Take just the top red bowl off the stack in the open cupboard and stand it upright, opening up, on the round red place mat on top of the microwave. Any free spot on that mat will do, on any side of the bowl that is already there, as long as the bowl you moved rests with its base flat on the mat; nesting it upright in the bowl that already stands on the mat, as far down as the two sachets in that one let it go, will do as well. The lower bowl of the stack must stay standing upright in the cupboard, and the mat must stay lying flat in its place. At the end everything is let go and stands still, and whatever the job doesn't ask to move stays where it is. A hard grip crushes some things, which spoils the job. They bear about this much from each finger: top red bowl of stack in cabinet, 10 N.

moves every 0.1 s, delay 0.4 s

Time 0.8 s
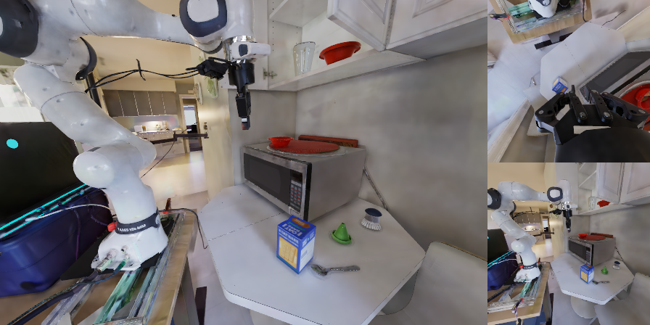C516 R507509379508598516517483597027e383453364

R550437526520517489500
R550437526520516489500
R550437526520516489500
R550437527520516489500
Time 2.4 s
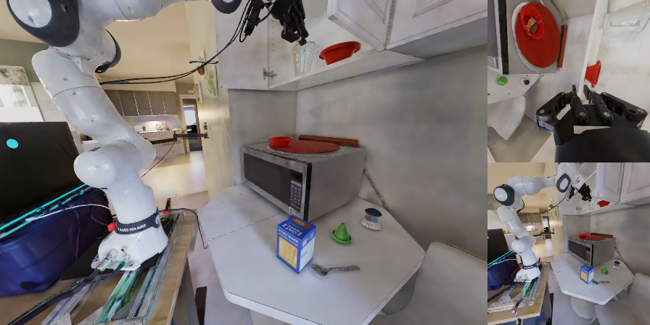C516 R561438407573547550534412533025e402449366

R507488502504501499500
R505491501503501499500
R503492501
R503493501
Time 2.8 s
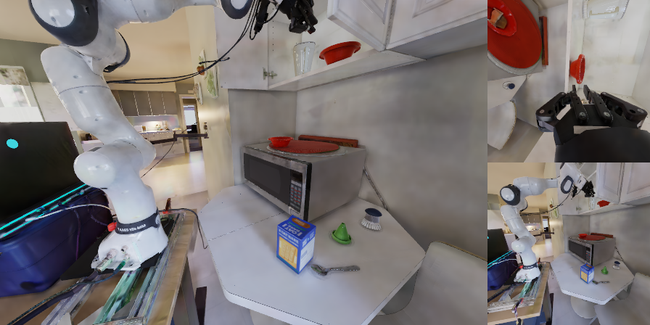C516 R569429412580537548530407521025e408448368

R503495501
R502497501
R502499501
hold
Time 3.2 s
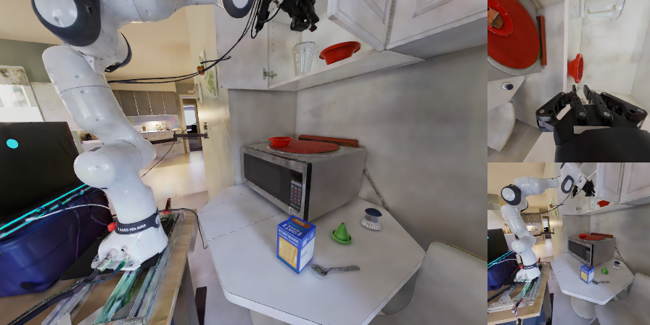C516 R570427412581535548530406519025e410448368

hold
hold
hold
hold
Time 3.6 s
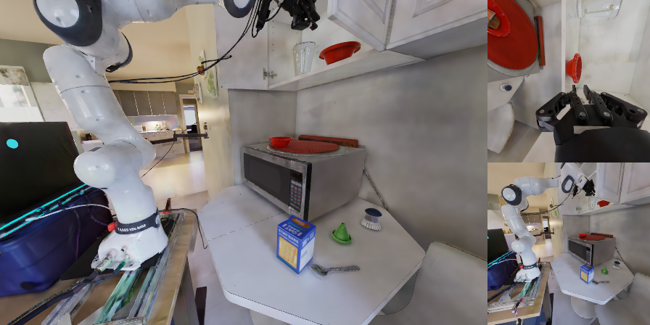C516 R571426412581534548529406517025e410448368

R503502502500500499487
R506504506501500498487
R515509514502500496490
R523514522502500495500
R529519527502499493500
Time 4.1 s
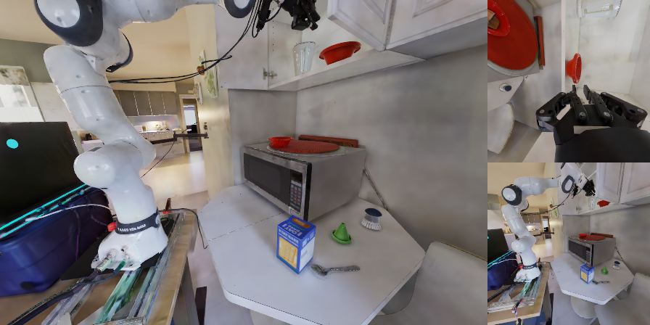C516 R571426412581534548529406517024e411448368

R530520529502499493500
R526517524501499493500
R522513520501499494500
R518507517500499494500
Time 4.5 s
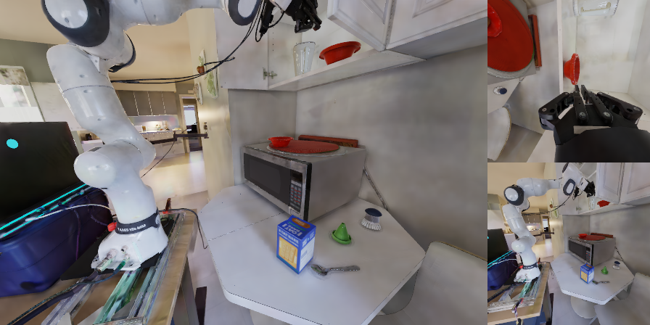C516 R575428416582529548526404513012e414448369

R515503515500499495500
R512502513500499495500
R510501512500499496500
R508501510499499496500
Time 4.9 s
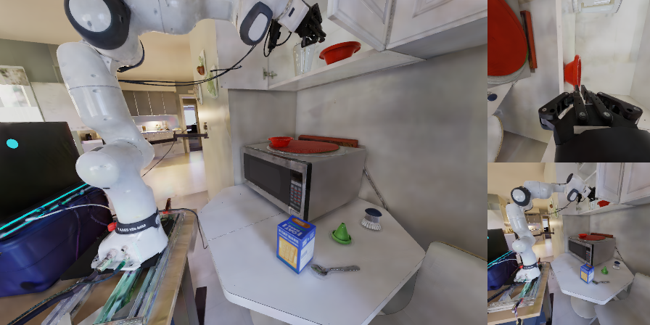C516 R583434423584524549522403510012e421449371

R507500510499499496500
R507500510499499496500
R507501510499499497500
R506501509499499497500
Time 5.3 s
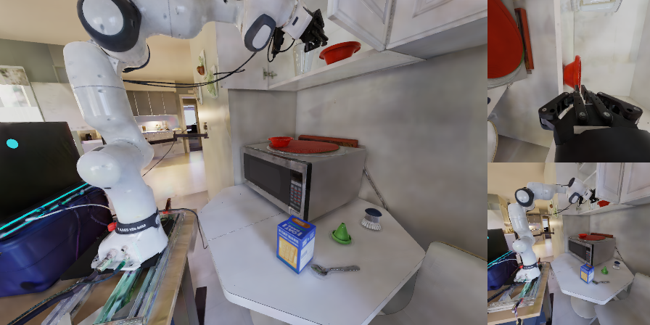C516 R587435426584520550519402508012e425450372

R504500507499499497500
R502499505498499497500
R500498504498499498500
R499497504
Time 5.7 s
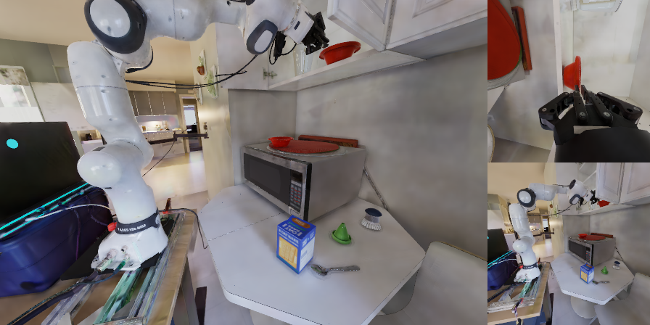C516 R589436427585519550517402507012e427450372

R499497504
R499498503
hold
hold
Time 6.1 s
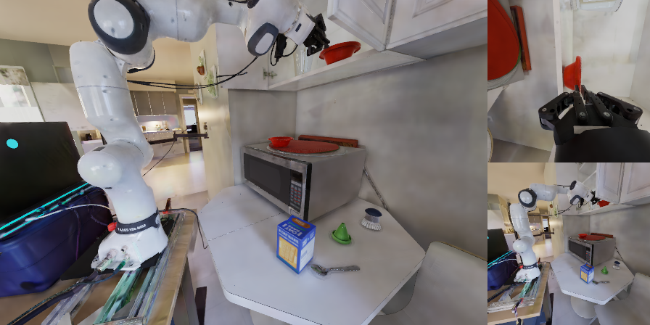C516 R589437428585518550517402507012e428450373

R501501499
R501501498
hold
hold
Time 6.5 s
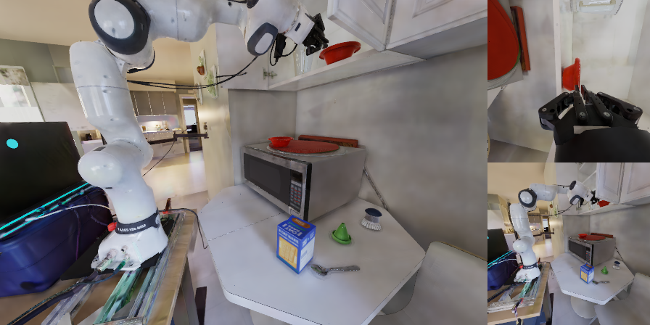C516 R589436429585517551515402508012e428450373

hold
hold
hold
R497500499
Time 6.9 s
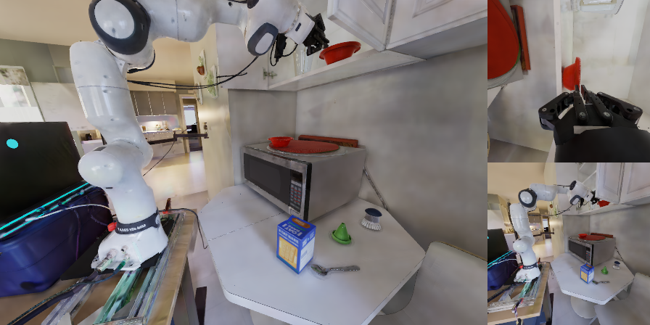C516 R589436429585517550515402509012e428450373

R495500497
R495500497
R493501496
R490501495
R490501495
R490501496
R490502497
R490503498
R490503498
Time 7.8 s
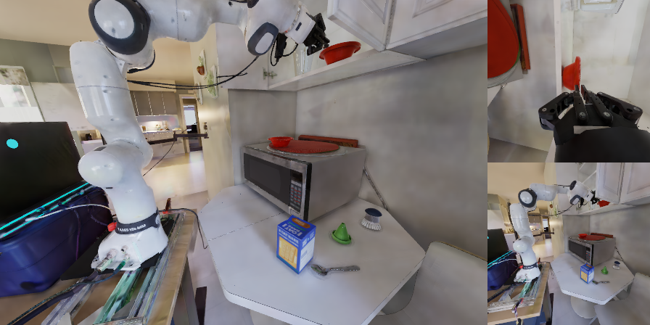C516 R589436428585517550515402509012e428450373

R490503498
R491503498
R493503499
R495503499
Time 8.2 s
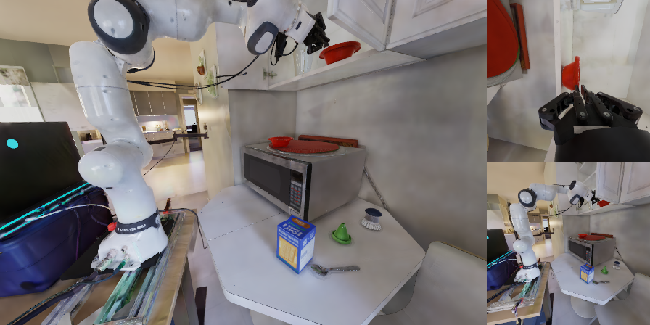C516 R589435428585517550514401509012e428450373

R498502500
hold
hold
R502500501
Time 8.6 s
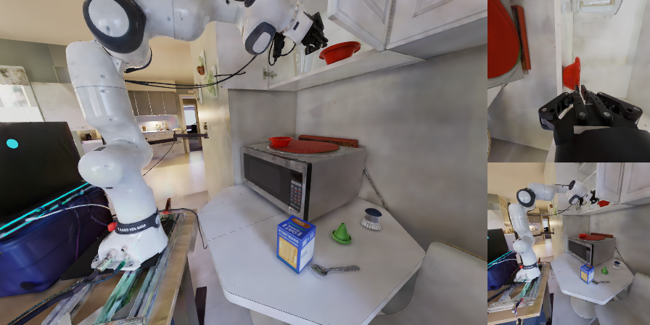C516 R587436428585517550515401509012e426450372

R502499501
R502499500
R502499500
R502499501
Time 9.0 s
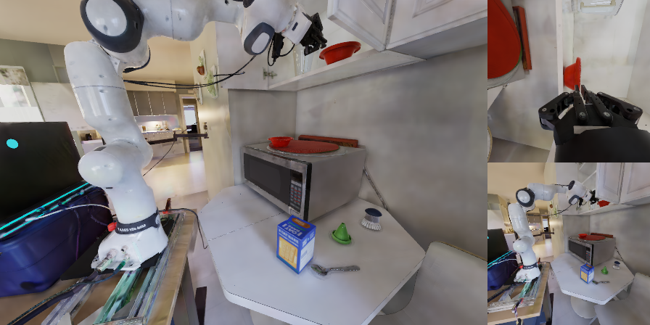C516 R586436427585518550515402509012e425450372

R502499501
R502499501
R505499503
R508499504
R513499507
R516499509
R518498510
R519498512
R516497511
R514496510
R512496508
R510496507
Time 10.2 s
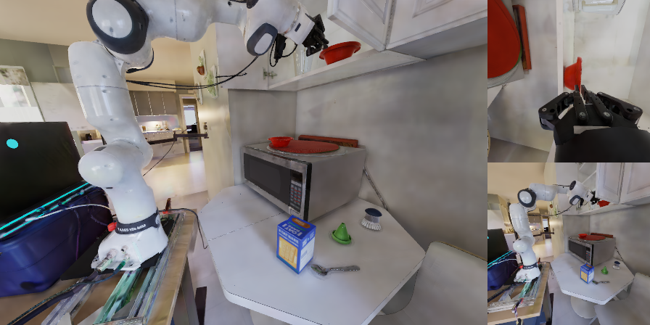C516 R589437428584518550515402510012e427450373

R510496507
R509496507
R509496507
R508496507
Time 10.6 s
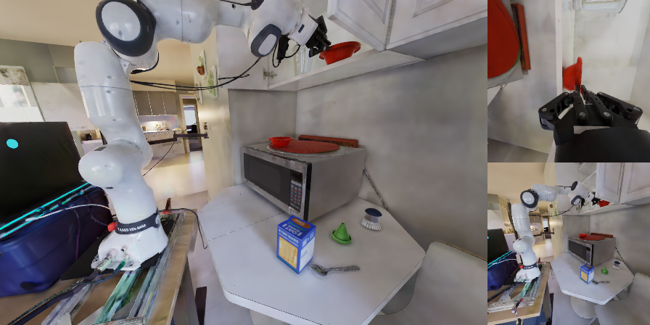C516 R592437430584518551515402510012e431451373

R507495506
R507494506
R506492505
R506490505
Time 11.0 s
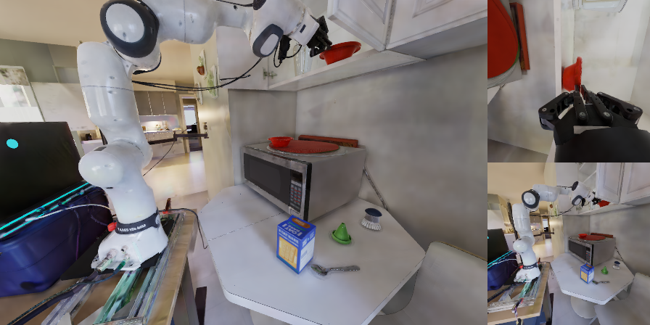C516 R593437431584518551515402510012e433452374

R507489505502501499500
R507488506502500498500
R507490505503500497500
R507491505504500495500
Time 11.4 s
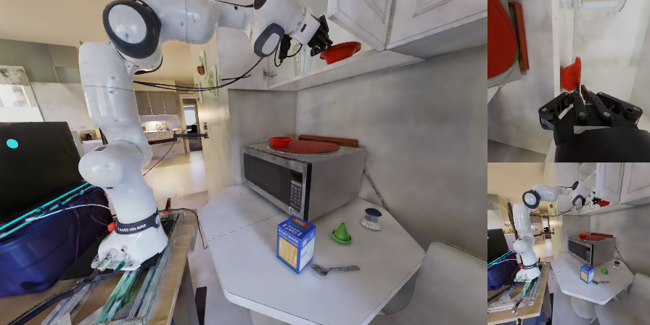C516 R594436432584518550515402510012e434452374

R506492505505501494500
R506493503505501492500
R506493502505502492500
R507493501505502492500
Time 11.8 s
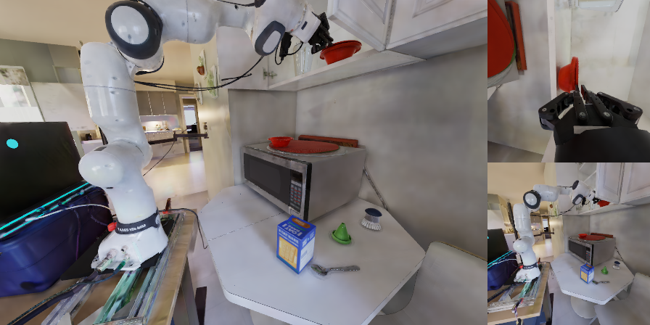C516 R595434432584516551514401509012e435452374

R507494499505502492500
R507494497505502492500
R507495496505503492500
R507496496505503492500
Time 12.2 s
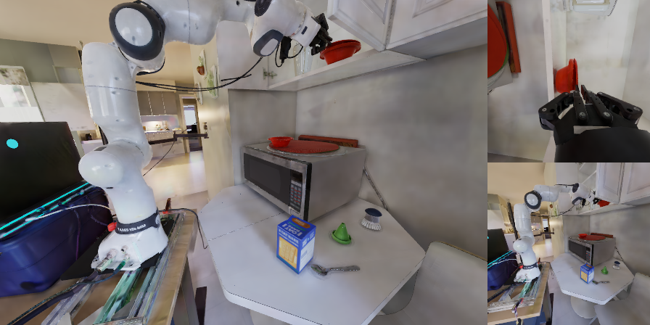C516 R595433434585510552509401505012e435453375

R507496497504503492500
R507497497504503492500
R507498497504503493500
R507498497504502493500
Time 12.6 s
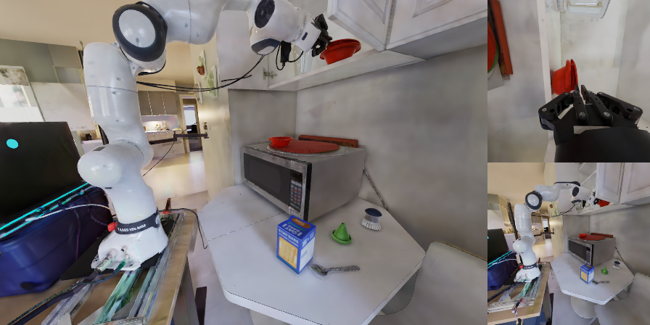C516 R595431434585500553500400500012e436453375

R507498498504502493500
R507498498504501493500
R508498499504501493500
R509498499504501493500
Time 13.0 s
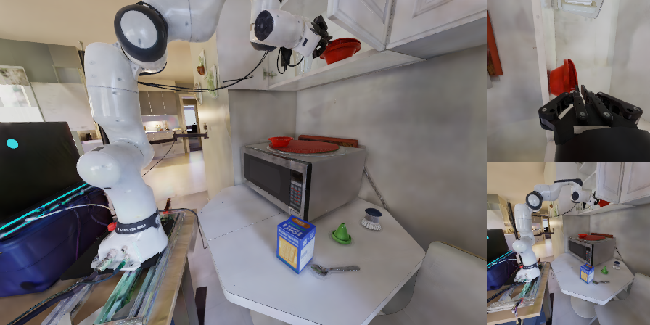C516 R595431434585491552492400495012e437453375

R510499499504501494500
R510499499503501494500
R508500499502501496500
R507501499
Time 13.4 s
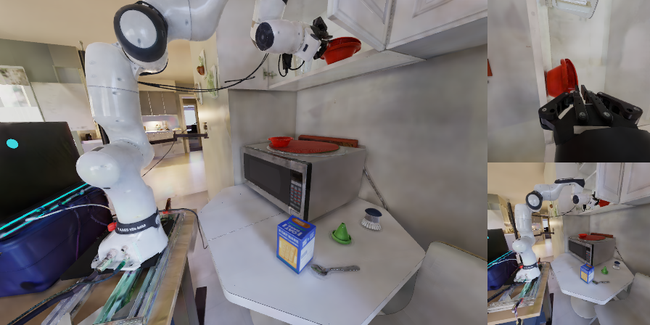C516 R595430434584484551486401491012e438453375

R506502499
R505502499
R505503499
R505503499
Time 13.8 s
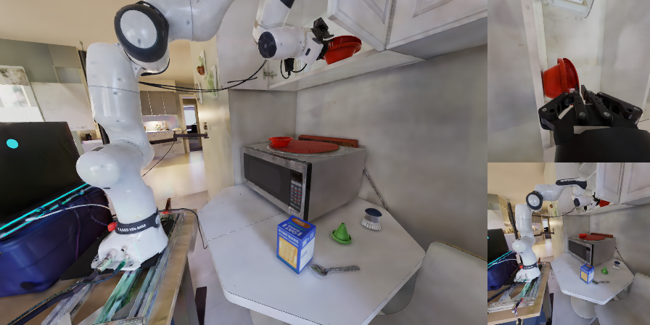C516 R596429434583476550479403488012e439454375

R505503499
R504502499
R502501499
hold
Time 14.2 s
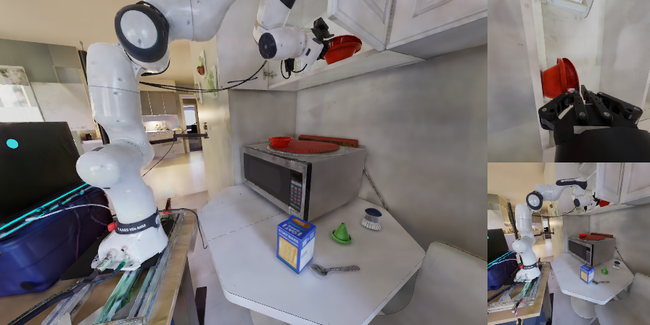C516 R597428434583476550479403488012e439454375

hold
hold
hold
hold
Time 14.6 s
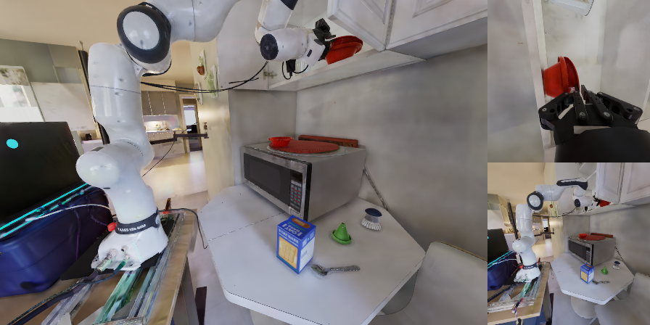C516 R598429434584476549479403488012e440454375

hold
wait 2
R499501500500500501492
R499501500500500501492
R499501500500500501494
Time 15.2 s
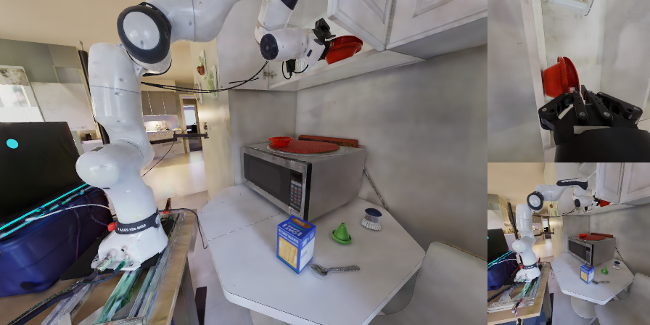C516 R598429434583475549479403488012e440454375

hold
hold
hold
hold
hold
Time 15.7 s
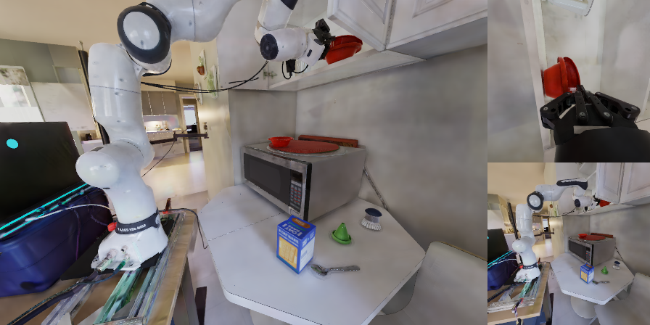C516 R598429434583475549479403488005e440454375

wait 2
R500500500
R500501500
R500502501
R500503501
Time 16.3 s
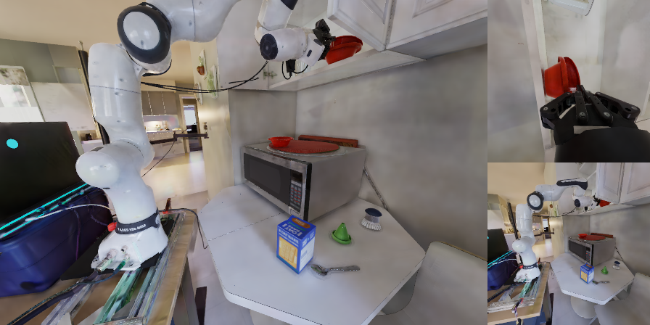C516 R598429434584476549479403488005e440454375

R500503501
R500503501
R500503501
R500503501
R500503501
R500503501
R500502501
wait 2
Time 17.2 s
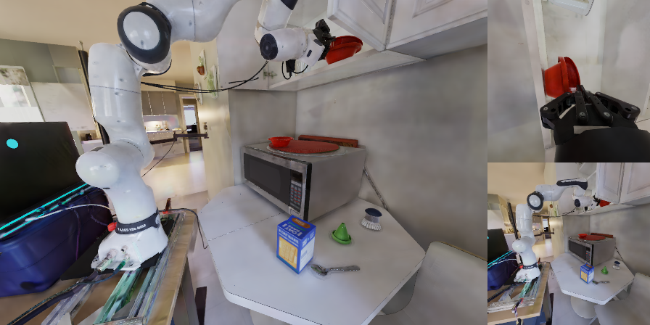C516 R598430434584476549480403487005e440454375

hold
hold
R500497501
R501495501
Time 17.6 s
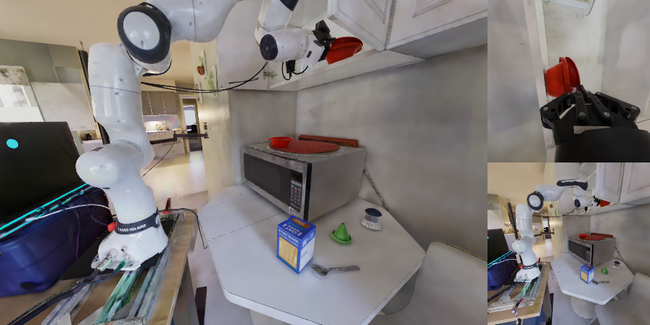C516 R598430434584477549480403488005e440454375

R501491501
R502487501
R502479501
R503474501
R504471500
R505470500
R507470501
R508470501
R509475501
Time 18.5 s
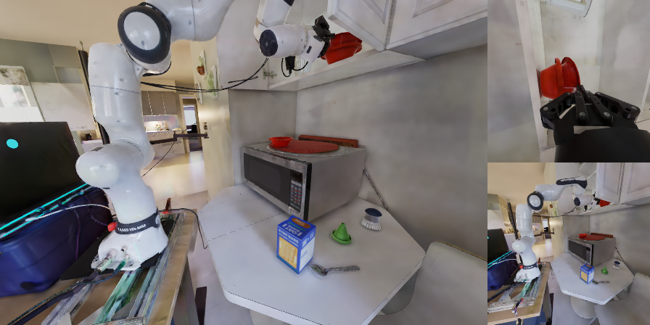C516 R597427434583476550479403488005e440454375

R509479500
R509486499
R509491499
R509495499
